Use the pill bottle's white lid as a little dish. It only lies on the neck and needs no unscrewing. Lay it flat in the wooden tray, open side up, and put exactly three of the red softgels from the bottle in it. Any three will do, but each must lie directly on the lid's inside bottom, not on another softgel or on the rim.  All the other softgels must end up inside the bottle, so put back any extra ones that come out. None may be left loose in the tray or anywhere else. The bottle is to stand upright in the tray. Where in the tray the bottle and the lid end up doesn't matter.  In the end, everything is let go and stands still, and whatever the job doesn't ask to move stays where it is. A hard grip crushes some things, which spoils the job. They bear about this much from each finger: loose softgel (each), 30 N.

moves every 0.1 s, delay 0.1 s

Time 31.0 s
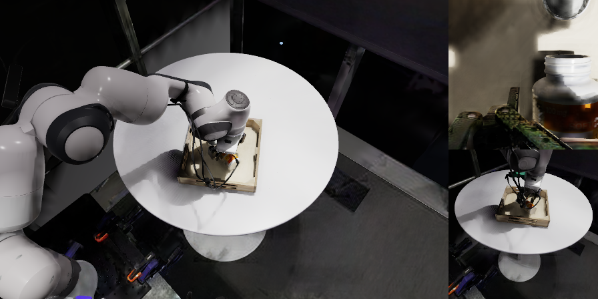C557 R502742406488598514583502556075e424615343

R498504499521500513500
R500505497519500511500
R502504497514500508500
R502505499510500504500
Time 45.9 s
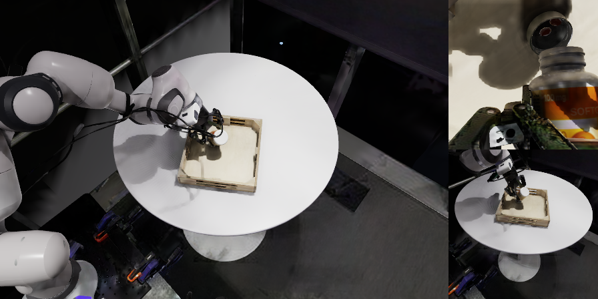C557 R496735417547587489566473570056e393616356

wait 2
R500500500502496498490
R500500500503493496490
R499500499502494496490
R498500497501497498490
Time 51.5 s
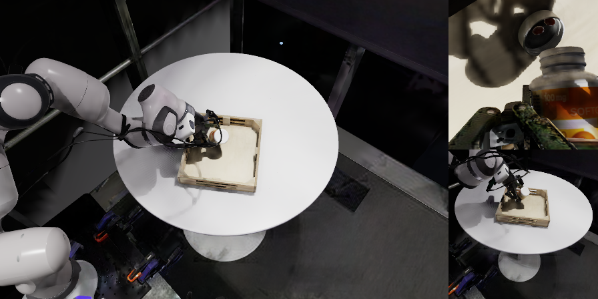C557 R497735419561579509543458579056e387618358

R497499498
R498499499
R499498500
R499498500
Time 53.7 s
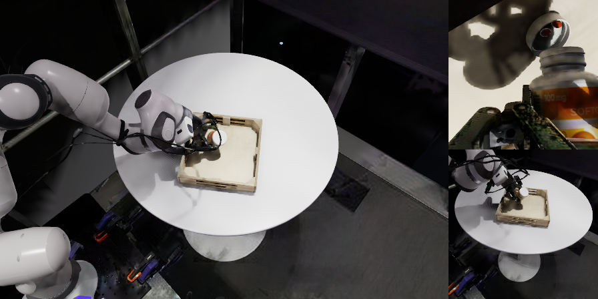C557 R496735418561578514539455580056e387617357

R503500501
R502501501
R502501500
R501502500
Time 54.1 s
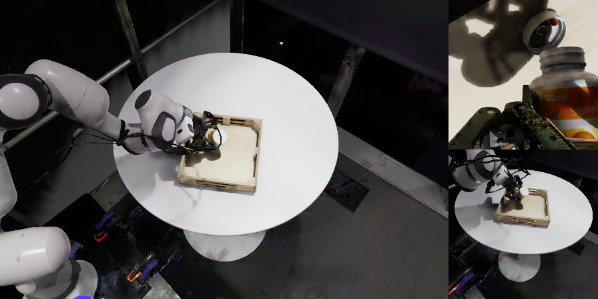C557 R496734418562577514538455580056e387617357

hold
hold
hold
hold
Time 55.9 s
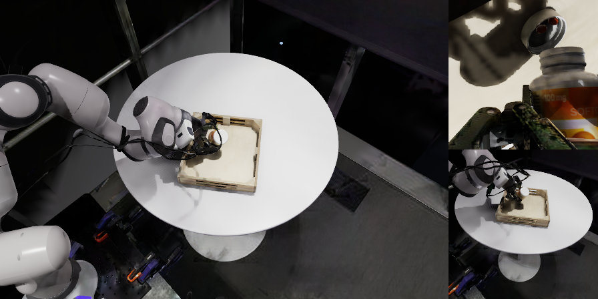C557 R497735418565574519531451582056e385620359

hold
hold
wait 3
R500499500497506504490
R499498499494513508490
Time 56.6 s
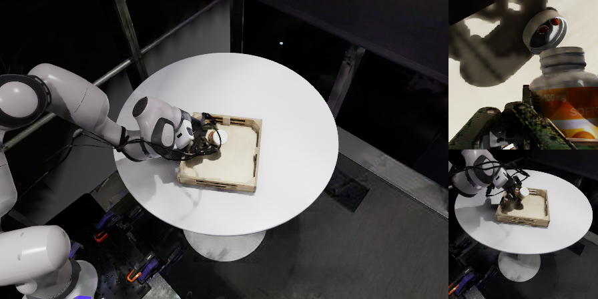C557 R496735418565574519531452582056e384620359

R499498501494512508490
R497495506497508507490
R497496507500504505490
R499499503500502503490
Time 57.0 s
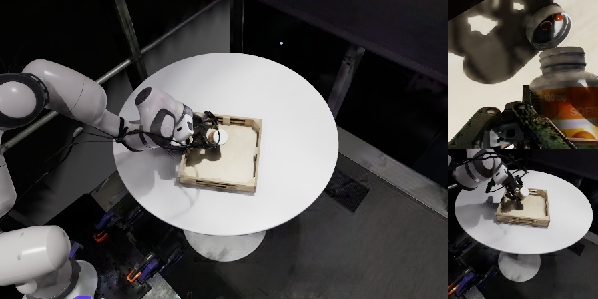C557 R496734417563577509541457581056e384618358

R500501502500502503490
R500502502500502503490
R500501503
R500499503
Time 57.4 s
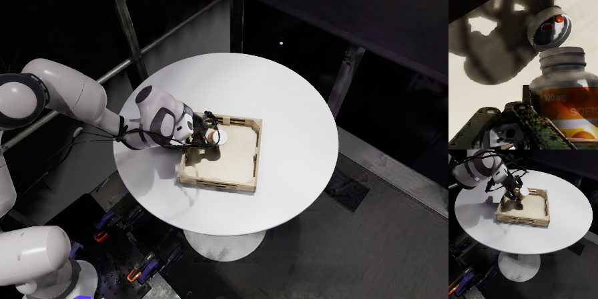C557 R496734417562578508542458581056e385618358

R500498502
hold
hold
hold
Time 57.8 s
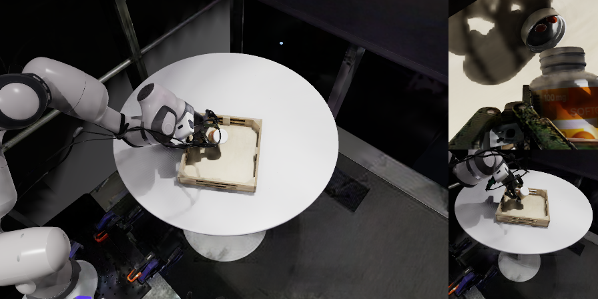C557 R496734418560579508544458579056e387617357

hold
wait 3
R500502498497505503490
R500503497494512507490
R500502500495511506490
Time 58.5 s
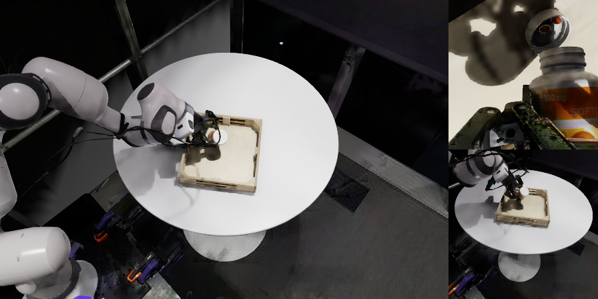C557 R496735417559580505546461580056e387616357

R501498506498507504490
R501498506501504502490
R500500503502503502490
R499502502502502501490
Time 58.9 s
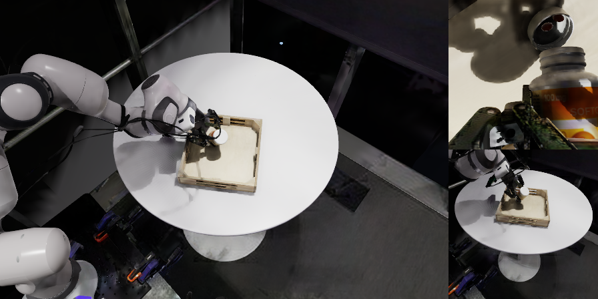C557 R496734417557582498552466578055e388616357

R499502502
R499501503
R500500502
R501500502
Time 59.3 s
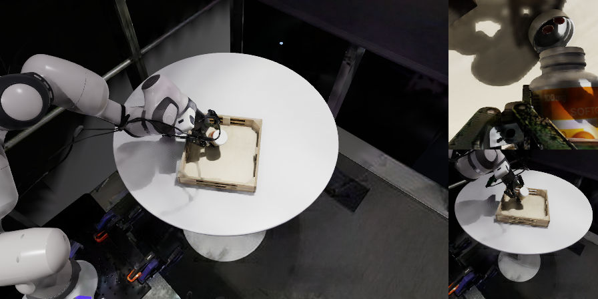C557 R496735417556583498554466577055e388616357

hold
hold
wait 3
R500500500497506504490
R500500499494511507490
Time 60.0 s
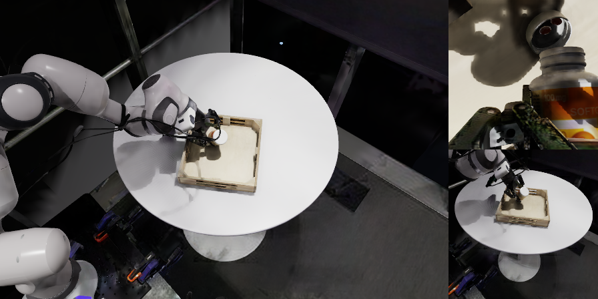C557 R496735417556583498555466576055e388617357

R500499500495510506490
R502498503497506503490
R502499502499503501490
R501502499
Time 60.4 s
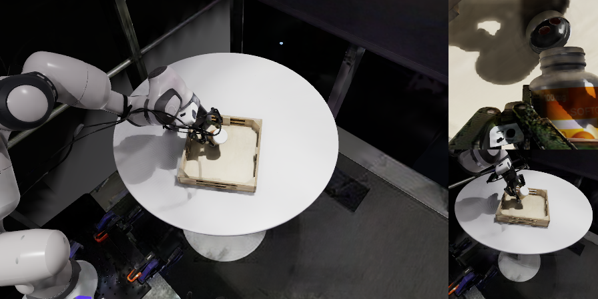C557 R496734418551586490562472573055e390617357

R500503498
R500503499
R501502499
R501502500
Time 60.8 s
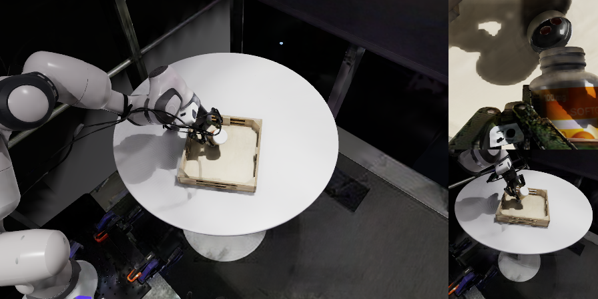C557 R496734417550586489564472572055e391617357

R502501500
R502501501
R502501501
hold
hold
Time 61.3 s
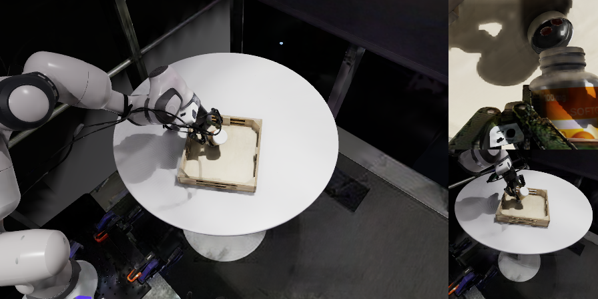C557 R496735417550586489564472572055e391617357

hold
hold
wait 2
R499499498497504503490
R499499498495509506490
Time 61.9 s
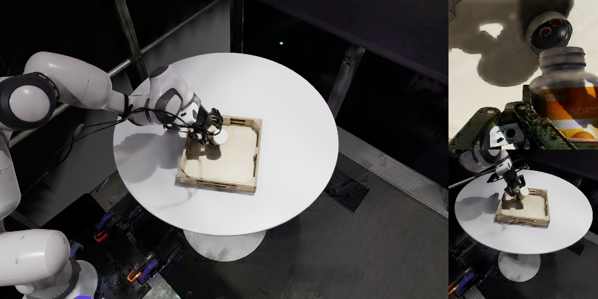C557 R496735417550586488564473572055e391618357

R499498500496508505490
R501499504498505503490
R501501504
R500504501
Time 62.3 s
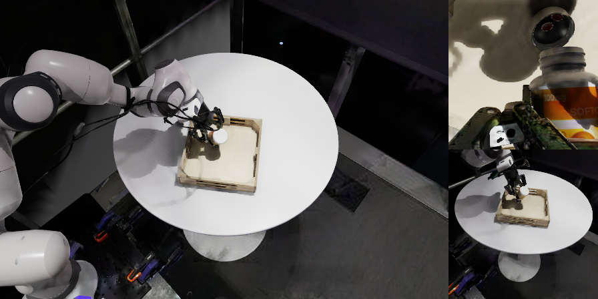C557 R496734417545587481570478568055e392618358

R499504501
R499503501
R499502501
hold
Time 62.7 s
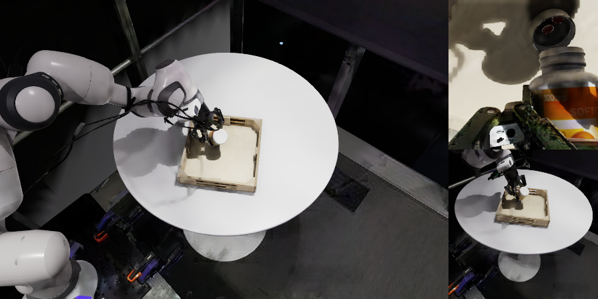C557 R496735417545587481571479568055e392619358

hold
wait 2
R499499499498504502490
R499499499496508505490
R500499500497507504490
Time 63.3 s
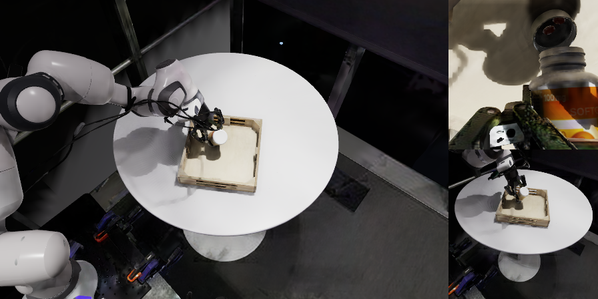C557 R495735417544588480571479567055e393619358

R503499503498504502490
R503501503
R502503501
R500503500
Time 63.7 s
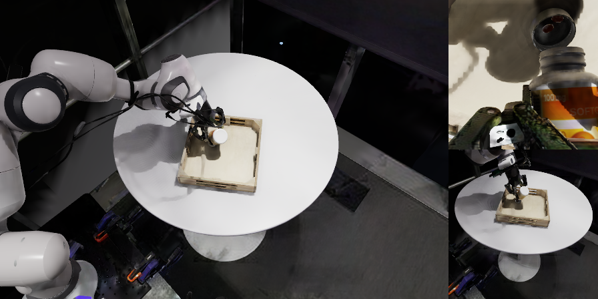C557 R495734417539589476576484563055e395620359

hold
hold
hold
hold
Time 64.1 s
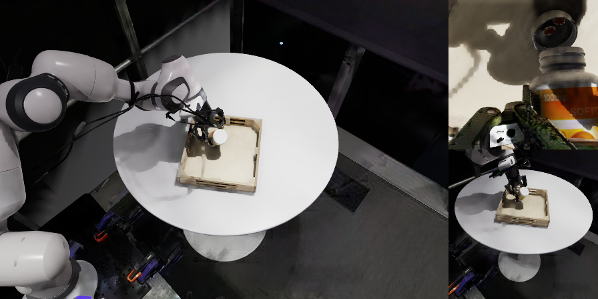C557 R495735417540588475576484563055e395621359

hold
R501499501498498502490
R501499502496495504490
R502499502496495504490
R503499502497495503490
R504500500498496502490
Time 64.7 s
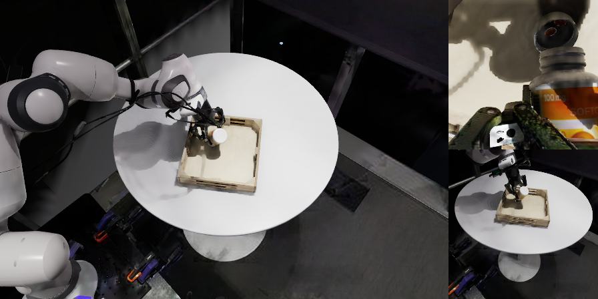C557 R495735417538589474576487564055e395621359

R503501500499496502490
R502501499499496502490
R501501500499497501490
hold
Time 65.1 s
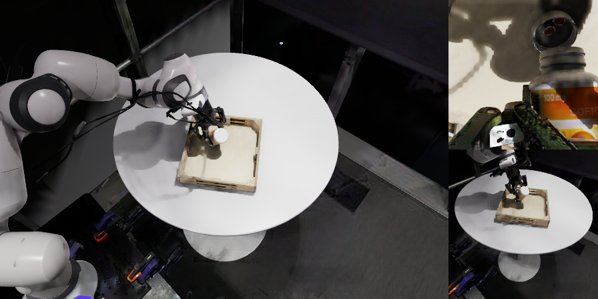C557 R496735417538589474575488565055e396621359

hold
hold
hold
hold
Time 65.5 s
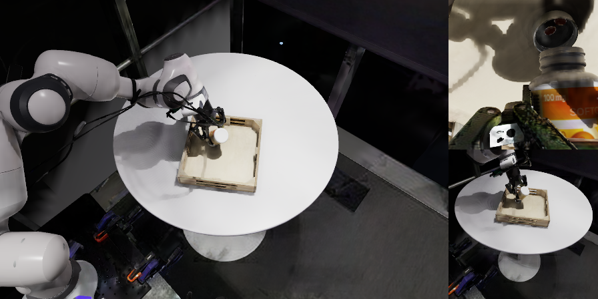C557 R496735417538589474574489567055e396621359

hold
R502500502497492502490
R504500503495485504490
R504500503496486503490
R504499501497491502490
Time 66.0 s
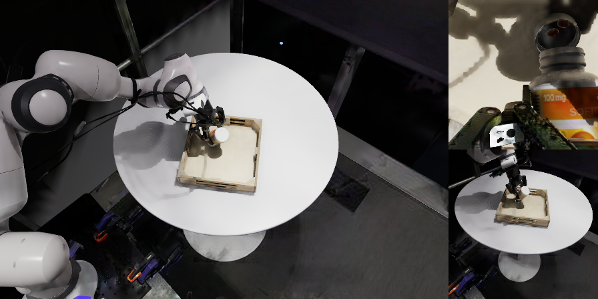C557 R496735418537589474570492571055e397622359

R503498500499496500490
R501497500
R501497500
R501497500
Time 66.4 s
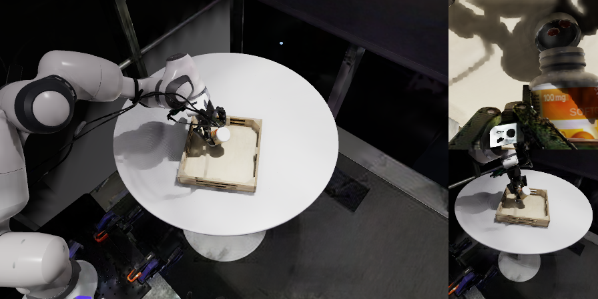C557 R496736418536590475566495575055e398622359

R500497500
R500497500
R499498499
R499498499
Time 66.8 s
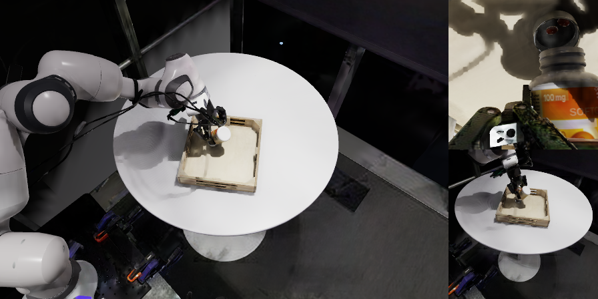C557 R497735418538589475564495577055e398622359

R498498499
R498499499
R498499498
R498500498
R498501497
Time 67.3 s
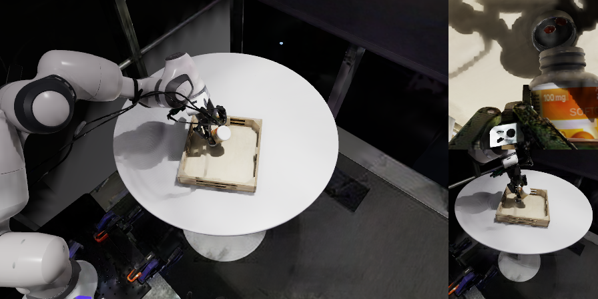C557 R497735419538589475564494577055e398621359

R498501497
R499501498
hold
hold
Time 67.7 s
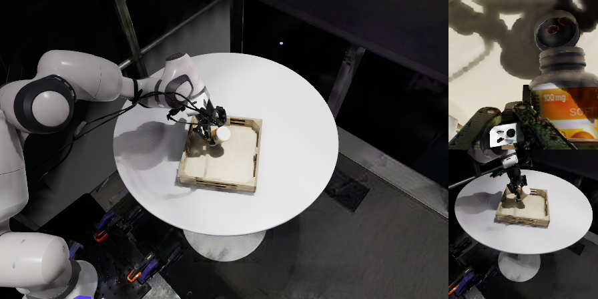C557 R497735418537589475565494576055e398621359

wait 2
R501500502497493501490
R501500504494486502490
R501500504495487502490
R501500503497491502490
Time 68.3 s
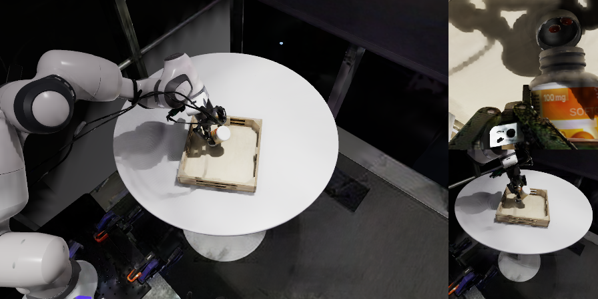C557 R497735418539589474562496578055e398621359

R502500501498494502490
R503500500498496502490
R502500500499496502490
R502500500499497502490
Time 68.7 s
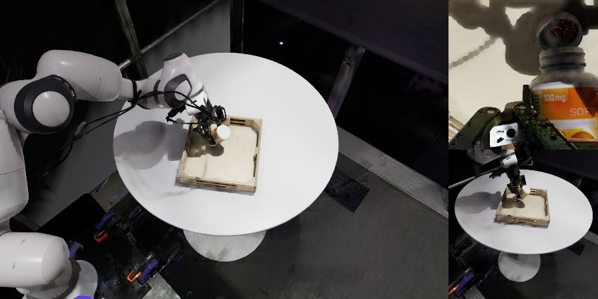C557 R497735419539588475557498582055e398621359

hold
hold
hold
hold
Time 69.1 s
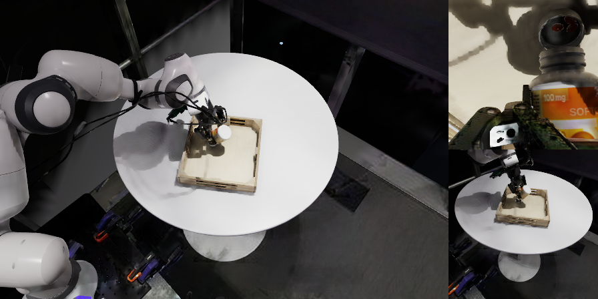C557 R497735418539589475555499583055e399621358

R499501502
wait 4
R499497501502502503490
R498495502504503506490
R497495500507506510490
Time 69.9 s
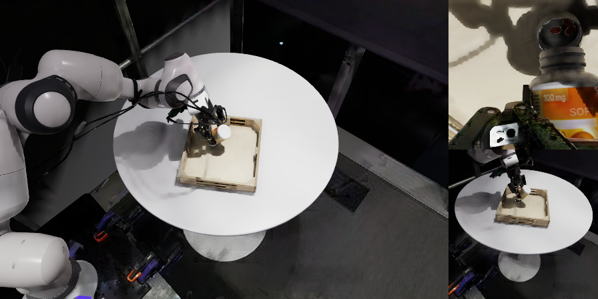C557 R497735419538589476556499583055e399620358

R497495498510508514490
R498495495512510516490
R499494494513511518490
R499495492514512518490
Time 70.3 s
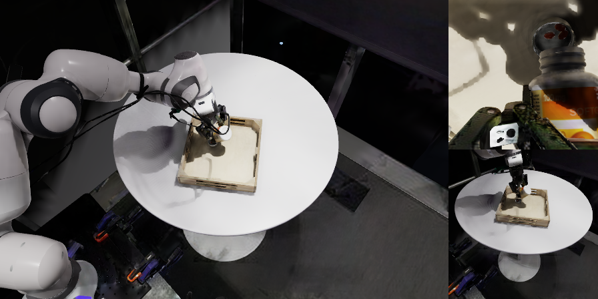C557 R496734420527595482561498579055e403618356

R499496492514512518490
R500499490514511517490
R500501488515511516490
R501503485515511516490
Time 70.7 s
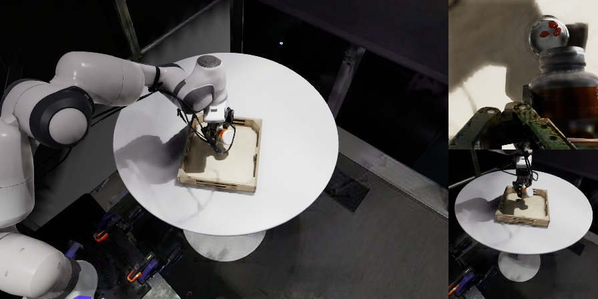C557 R498733418506600497572498570055e413615349

R501504481516510516490
R501504478517510516490
R501503476517510515490
R501503475517510515490
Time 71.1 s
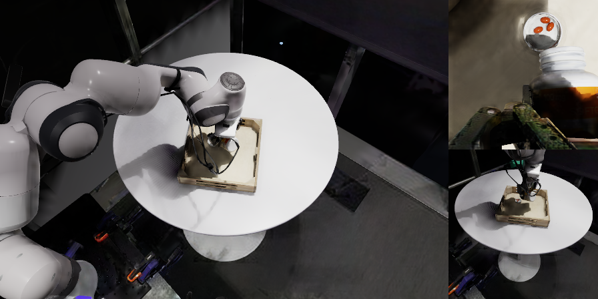C557 R501733415493599512578498562055e420613344

R500503475517510515490
R499505475516509514490
R500506475514508513490
R497506481508505509490
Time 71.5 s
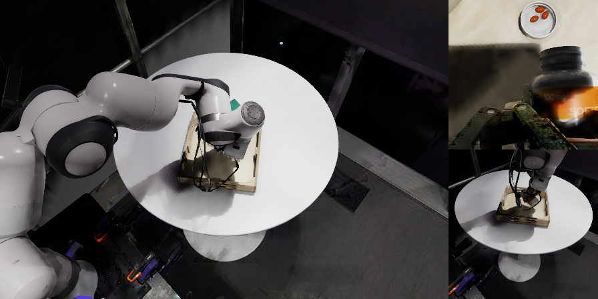C557 R505734408481592534585498553055e428612336

R493511489504503506490
R490515496501502503490
R488517500
R490520499
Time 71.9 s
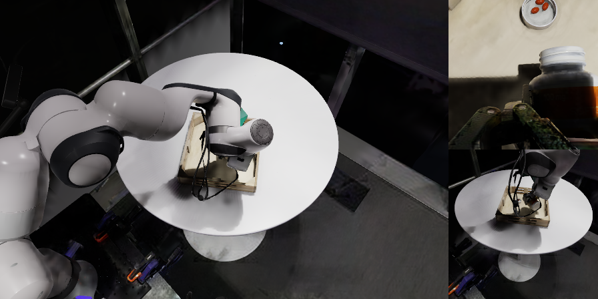C557 R505735404477589540586500550055e431612333

R495521497
R498522496
R499521496
R499521496
